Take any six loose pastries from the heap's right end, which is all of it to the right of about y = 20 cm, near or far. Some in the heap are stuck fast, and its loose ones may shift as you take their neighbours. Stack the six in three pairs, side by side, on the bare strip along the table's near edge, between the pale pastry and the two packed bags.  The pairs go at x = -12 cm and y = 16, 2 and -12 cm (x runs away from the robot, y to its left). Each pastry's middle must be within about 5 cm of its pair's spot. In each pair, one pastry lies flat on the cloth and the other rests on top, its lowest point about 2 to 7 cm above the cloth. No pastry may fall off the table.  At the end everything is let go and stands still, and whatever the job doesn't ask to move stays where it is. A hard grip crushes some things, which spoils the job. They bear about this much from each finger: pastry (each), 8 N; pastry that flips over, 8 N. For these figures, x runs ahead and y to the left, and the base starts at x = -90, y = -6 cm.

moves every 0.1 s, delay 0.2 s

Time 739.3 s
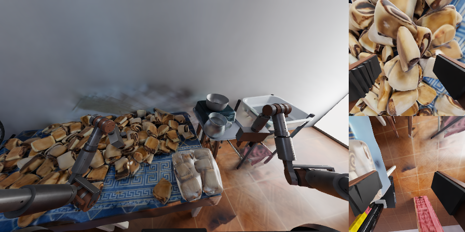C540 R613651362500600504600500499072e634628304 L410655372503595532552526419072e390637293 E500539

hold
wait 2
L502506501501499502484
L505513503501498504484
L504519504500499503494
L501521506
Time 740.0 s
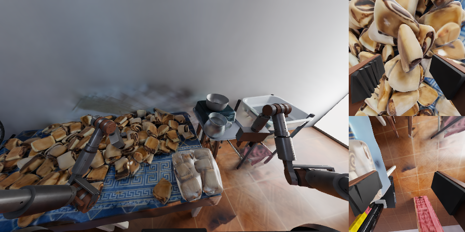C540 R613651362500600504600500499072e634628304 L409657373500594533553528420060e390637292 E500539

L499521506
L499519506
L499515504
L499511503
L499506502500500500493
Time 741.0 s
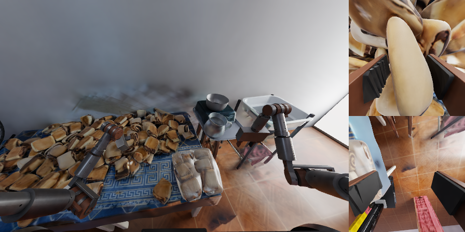C540 R613651362500600504600500499072e634628304 L411670376499594533553529420047e390639289 E500539

L500494500
L500491500
L500486501
L500483501
L500482501
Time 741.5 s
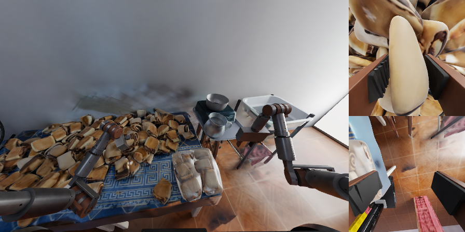C540 R613651362500600504600500499072e634628304 L410667376498594533553529420042e390639290 E500539

L500482501
L500485501
L500488501
L501494500
L501498500
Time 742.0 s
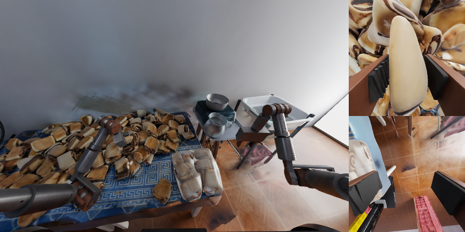C540 R613651362500600504600500499072e634628304 L410659376498594533553529420041e391636294 E500539

hold
hold
L505497497502501501500
L510495495505501501500
L524494489511503502500
L536492484516506503500
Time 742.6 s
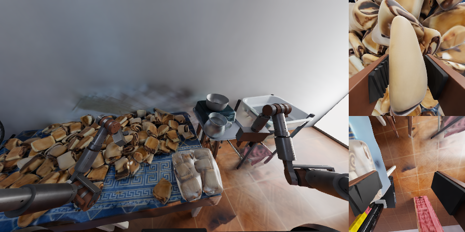C540 R613651362500600504600500499072e634628304 L411657376498593536552532421041e391637292 E500539

L549500482519509501500
L557506484522511499500
L558513478523515497500
L556516473524517495500
L547517462521516495500
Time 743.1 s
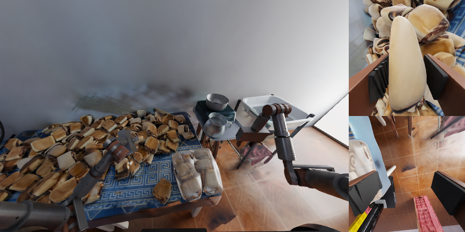C540 R613651362500600504600500499072e634628304 L435655370504574567541560431041e392646273 E500539

L541516452517516496500
L534514447514514498500
L529513444512512500500
L527512443510510503500
L526512442508508506500
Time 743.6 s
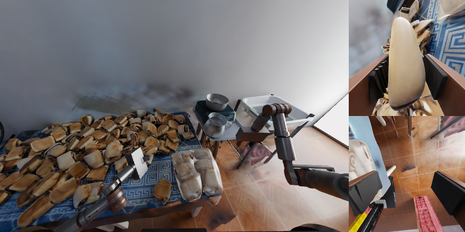C540 R613651362500600504600500499072e634628304 L458660350530544584529580447041e380650240 E500539

L527511443508507509500
L526511443508505511500
L526514445507503513500
L526516448507503516500
L521518462506502513500e522491470
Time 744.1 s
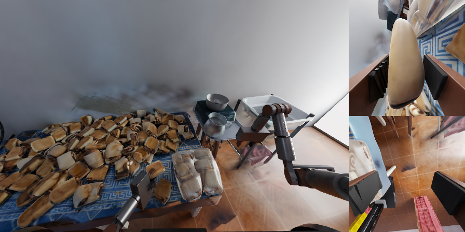C540 R613651362500600504600500499072e634628304 L473666320535535587508591459041e381647217 E500539

L515520474505501510500e520492476
L507521488502500506500
L504519497501500502500
L501515502
L501514502
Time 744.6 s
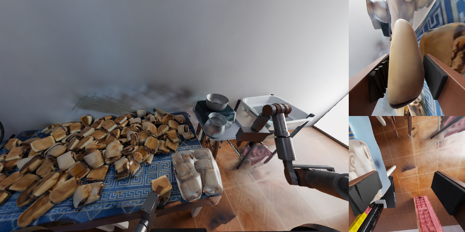C540 R613651362500600504600500499072e634628304 L481676305531535588490594466041e389644207 E500539

L501503503500500501518e505498496
L501494503500500501518e506496491
L500495502500500500505
L501498500
hold
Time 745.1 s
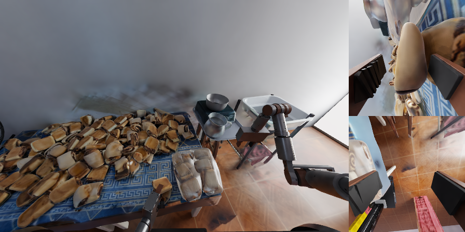C540 R613651362500600504600500499072e634628304 L482679307530535589489594467059e391645208 E500539

hold
hold
L498501494
L495502488
L492502479
L491502473
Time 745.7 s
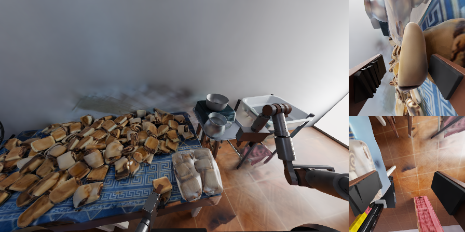C540 R613651362500600504600500499072e634628304 L481679305530534589489594467059e390644206 E500539

L491496472
L491490473e492485473
L492478480499500500513e497481467
L491470487498499501513
L482473503497499504500
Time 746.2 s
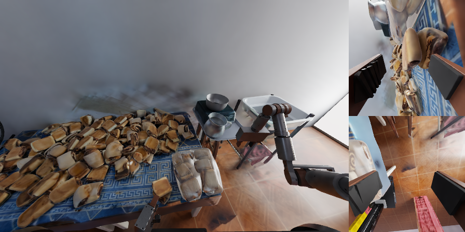C540 R613651362500600504600500499072e634628304 L477676292530534589489594468063e385639198 E500539

L473481517495499508500
L469489535495498511500e518491486
L470494548495497512500
L474497558495497511500
L480500561495498510500e519532551
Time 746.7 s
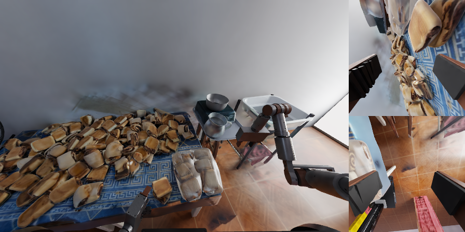C540 R613651362500600504600500499072e634628304 L465666301524545586475589461072e389634189 E500539

L484500563494499511500e512539572
L488497565494501512500
L488495566492501512500
L488495566490502512500e510519601
L488491566488503513500e502510614
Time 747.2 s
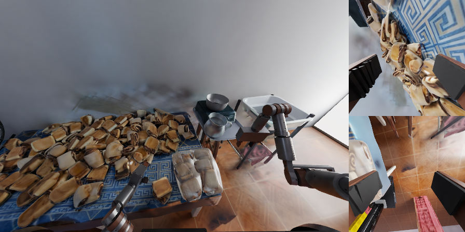C540 R613651362500600504600500499072e634628304 L454668332510560579456574449072e400646217 E500539

L485487567487505516500
L485484565484506516500
L484482564481507516500e508467611
L482476563478508516500e503450614
L476472562475508517500
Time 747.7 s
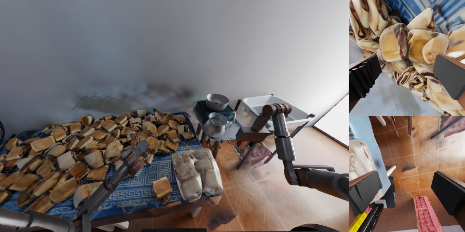C540 R613651362500600504600500499072e634628304 L446666364497582557434541437072e407645270 E500539

L477471554474507513500
L477470546474508511500
L477474536477508508500e503420560
L476476530480507504500e503419548
L476492521485505502500
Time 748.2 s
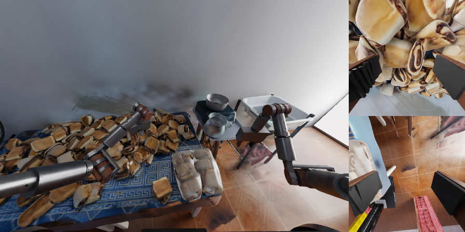C540 R613651362500600504600500499072e634628304 L434655390480597513418491443072e411613317 E500539

L481504513490503501500
L488512505494502501500
L494512501
L498508500
L499503499
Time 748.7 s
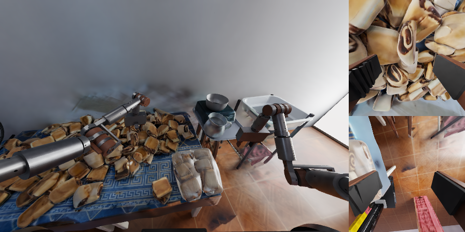C540 R613651362500600504600500499072e634628304 L424656398477597494415477453072e412588330 E500539

hold
hold
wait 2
L499507498500500500484
L498515496500500500484
L496520496500500500494
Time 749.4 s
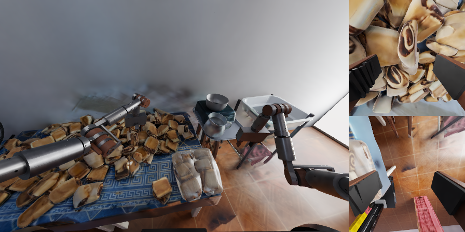C540 R613651362500600504600500499072e634628304 L424658398477597494415477453067e412589330 E500539

L495522498
L494522498
L495520498
L496515499
L497511499
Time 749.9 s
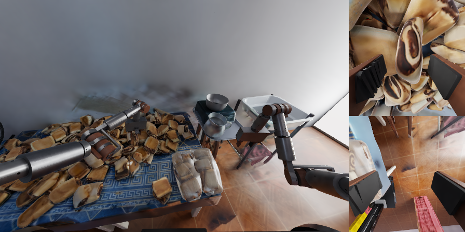C540 R613651362500600504600500499072e634628304 L423668396478597495414478453057e411594328 E500539

L498506499500500500490
L499502499499500501490
L500500500500500500487e499495502
L500497501500500500489
L499497500500500500491
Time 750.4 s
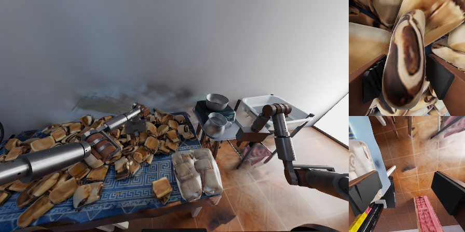C540 R613651362500600504600500499072e634628304 L421673396477597494415477453045e411595328 E500539

L500497500500500500493
L500494500
L500489500
L500483500
L500480500
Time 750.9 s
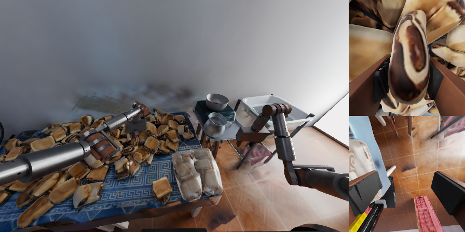C540 R613651362500600504600500499072e634628304 L422671396477597494415477453036e410595328 E500539

L501479501
L501478501
L500482501
L500486501
L500493500
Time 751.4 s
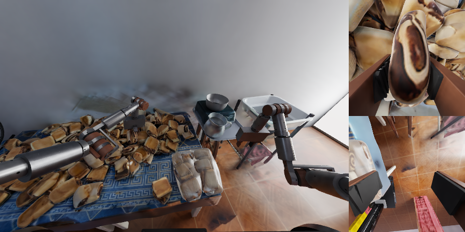C540 R613651362500600504600500499072e634628304 L421660396477597494415477454036e408594329 E500539

L501498500
hold
hold
L504496495501499500500
L508493490503498500500
L519489478506497500500
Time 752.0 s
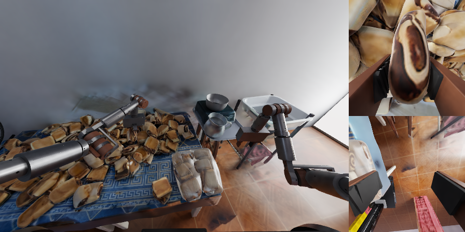C540 R613651362500600504600500499072e634628304 L422657396477597495415477453036e408595328 E500539

L527484468509495500500
L533488458513492494500
L537492450517490489500
L536501444518487485500
L536506442518486483500e498554446
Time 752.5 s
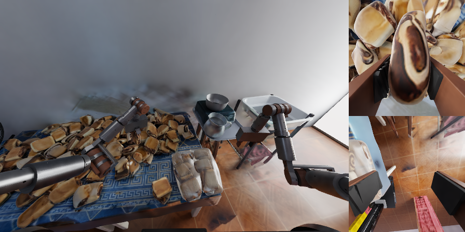C540 R613651362500600504600500499072e634628304 L434649381482598510421491439036e408613316 E500539

L531516442517483482500e491551439
L527524443517481482500
L518535444519480485500
L512542445520479487500
L499542442519482489500e458527404
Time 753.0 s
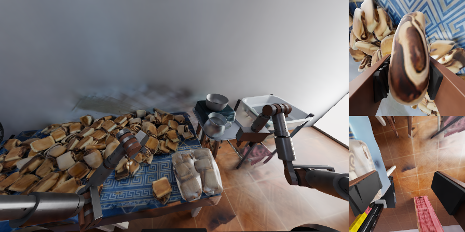C540 R613651362500600504600500499072e634628304 L450655353502590543451539422035e405641282 E500539

L490538440520485490500e450514401
L479531440520490491500
L472526438518494491500
L480518439516499492500e442475421
L491513438514504494500e455470431
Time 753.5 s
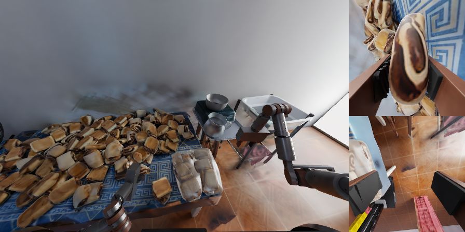C540 R613651362500600504600500499072e634628304 L445671326500564577488576436035e384650233 E500539

L505515449511506495500
L517517460509508496500
L515518479505506497500e497492484
L508521493501503499500e506495485
L501519499
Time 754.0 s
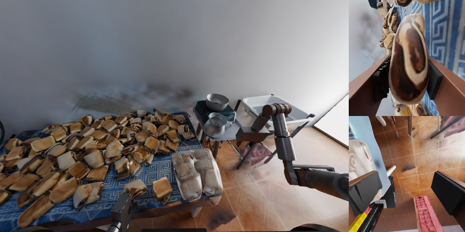C540 R613651362500600504600500499072e634628304 L446679302512544589494590457035e365641209 E500539

L502515501
L502505502500501500518
L502495503500501500518e506496488
L502496501500500499506e507496486
hold
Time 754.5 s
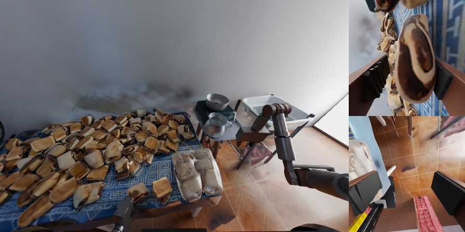C540 R613651362500600504600500499072e634628304 L447685302514543589494590458050e367640207 E500539

L501501498
hold
hold
L500501493
L498502486
L497503477
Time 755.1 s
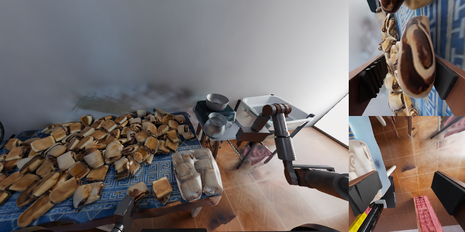C540 R613651362500600504600500499072e634628304 L447684302514542590494591458053e368638203 E500539

L496503471e497487479
L496496470e497484474
L494490472
L496477481499499499519
L498467489499499498519
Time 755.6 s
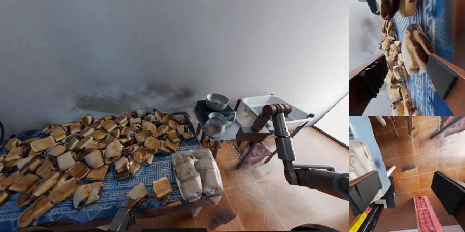C540 R613651362500600504600500499072e634628304 L445683289514542590494591458053e367634195 E500539

L498468511498495490505
L498474529497491483500e513498491
L499482549497488478500e522510503
L499490560496487475500
L501492566496488476500
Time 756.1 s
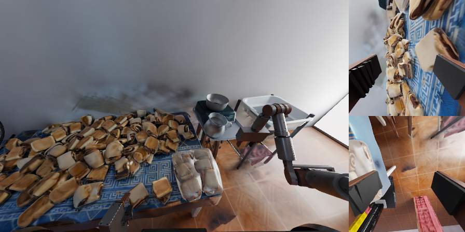C540 R613651362500600504600500499072e634628304 L444669294513543590515588456072e369631191 E500539

L501495566496488478500
L501496567495488478500
L502496567494488478500
L502494567492488478500e525524559
L502493567491488479500e522520568
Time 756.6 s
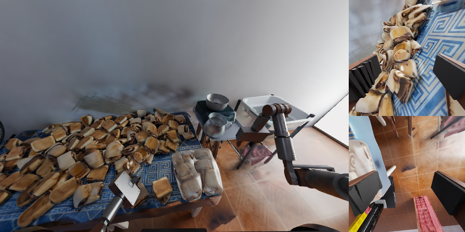C540 R613651362500600504600500499072e634628304 L443668328512546588560567457072e383643208 E500539

L503490567490488480500
L503489566489488480500
L504486566487487482500
L503485566485486484500e524492591
L504481567482485484500e521480601
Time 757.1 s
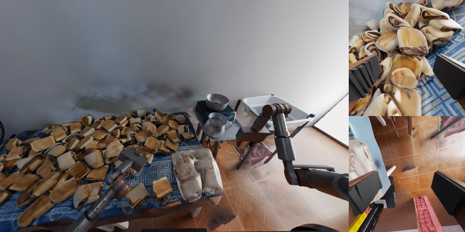C540 R613651362500600504600500499072e634628304 L443666362512559580588531465072e398650243 E500539

L501479567480485487500
L505475564477483487500
L505475560474481488500e525435598
L506477549476481489500e512433584
L501481540479482491500
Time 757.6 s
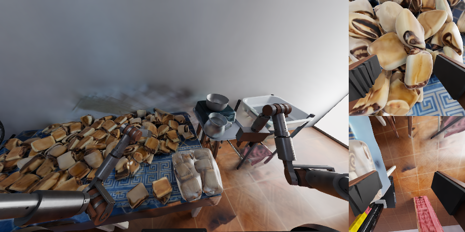C540 R613651362500600504600500499072e634628304 L445660395510584553599495489072e413636290 E500539

L503497527486488494500
L504507520492492496500
L503515511495496498500e493483514
L502513507e490493508
L498508503
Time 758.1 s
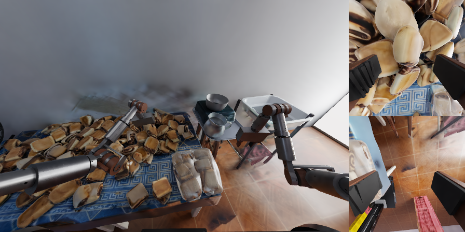C540 R613651362500600504600500499072e634628304 L447659410512595529597483517072e417610317 E500539

L499502500
hold
hold
L500505502
L501511504500499501500
L501516504
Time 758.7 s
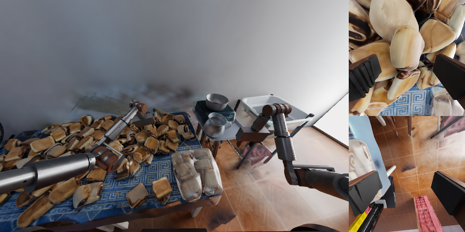C540 R613651362500600504600500499072e634628304 L447662412512595529597482517072e415609319 E500539

L502518505
L502516504e494496505
L501512503e493496505
L499508503
L500505502
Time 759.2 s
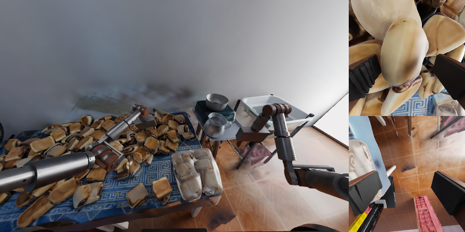C540 R613651362500600504600500499072e634628304 L448670414511595529597483518072e414607320 E500539

L502502501
L504500501
L508494498
L511489495
L513489496500500499492e498499502
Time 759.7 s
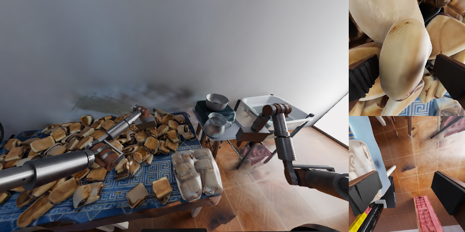C540 R613651362500600504600500499072e634628304 L448672415511595529597484518072e414605321 E500539

L513490497500500499492e497497503
L511492498500500500492
L511493499500500500494
L508500500500500500495
L503508501
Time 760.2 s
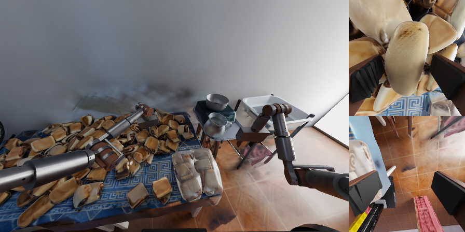C540 R613651362500600504600500499072e634628304 L454667413511595529597483519062e415604322 E500539

L501509501
L501506501e494498503
L499501500500500500492e492499503
L497498500501500501492
L498497500500500500492
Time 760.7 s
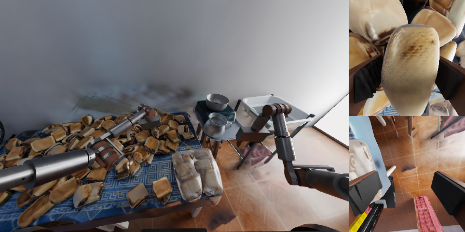C540 R613651362500600504600500499072e634628304 L458669413512595528597482518057e416603323 E500539

L498497499500500500494
L496492500
L495488499e490498504
L493482499e488496505
L491478500
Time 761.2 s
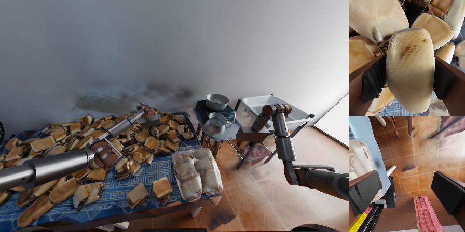C540 R613651362500600504600500499072e634628304 L456666413512595529597482518049e414603323 E500539

L496480500
L499484501
L500492501
L500498500
hold
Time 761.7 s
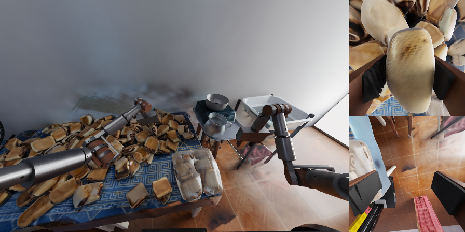C540 R613651362500600504600500499072e634628304 L454658413511595529597483518049e410602324 E500539

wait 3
L501496494501503500500
L502493488503507500500
L504489474508513499500
L506485463512518499500
L505491457519522499500
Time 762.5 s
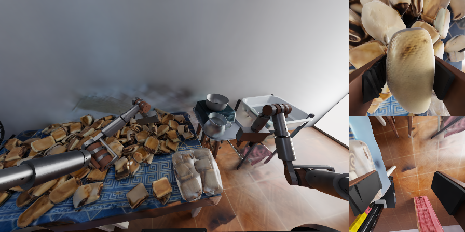C540 R613651362500600504600500499072e634628304 L455654409515593532598481510049e406608321 E500539

L504495456525523498500
L502503454527521499500
L503506454529520500500
L502510450530518504500
L501512447530516507500
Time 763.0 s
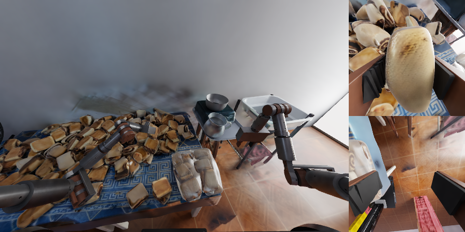C540 R613651362500600504600500499072e634628304 L458648388534572561592486464049e386633297 E500539

L500516441529515511500
L498518437528513515500e474517415
L495520435525510520500e483510418
L492521434521507523500
L490519434517505525500
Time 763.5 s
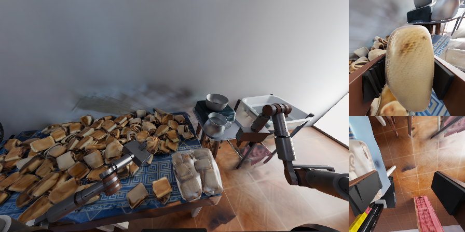C540 R613651362500600504600500499072e634628304 L458652360543539582577533445049e368646257 E500539

L488518435514503527500
L486516436511502528500
L485516436510501528500
L486517437508501530500
L486518438507501533500e507483441
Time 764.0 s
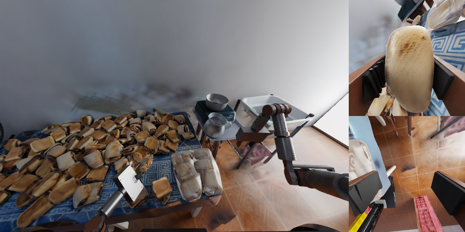C540 R613651362500600504600500499072e634628304 L452661326531532589543579456049e363644224 E500539

L489520451505501528500e511484449
L490524463503500522500
L495523481502500513500
L499521495501501505500
L500517502e506499495
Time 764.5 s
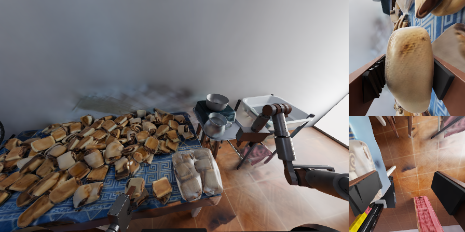C540 R613651362500600504600500499072e634628304 L447671301515535592498593465049e365638203 E500539

L500514503e508499493
L499504502500499501518
L500494503500500501518
L500495502500500500505
hold
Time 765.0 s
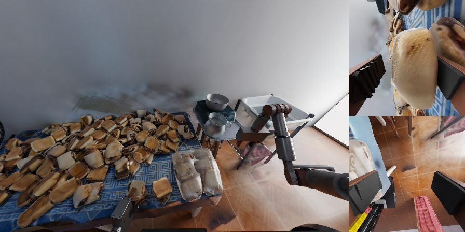C540 R613651362500600504600500499072e634628304 L447677302514535593495594466064e368638201 E500539

hold
hold
L499501493
L498502486
L496503478
